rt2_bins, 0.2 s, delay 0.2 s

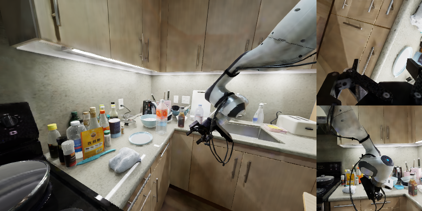R 568 -79 112, 51 43 -75, 42 63 65, 87. Camera 268 438 434, 76 -62 -21, -63 -77 3

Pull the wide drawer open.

0 143 121 112 140 121 117 2
